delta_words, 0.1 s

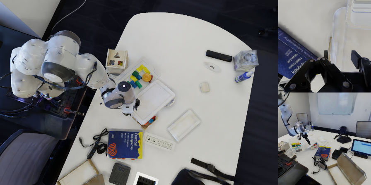R -46 1308 123, 10 95 -31, 74 13 66, 51. Camera 1423, 0 98 19, 100 0 0

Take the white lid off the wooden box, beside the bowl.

R right 12 down 19 near 9 tipright 1 open 1
